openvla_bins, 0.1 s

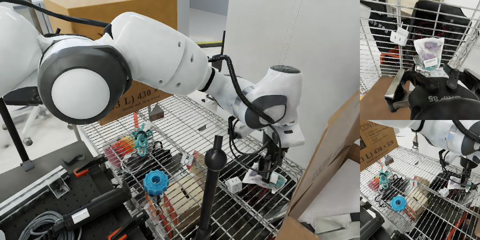R 292 169 717, 11 84 53, 68 -45 58, 86. Camera 626, 0 -80 -61

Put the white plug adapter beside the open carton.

111 127 126 128 141 137 244
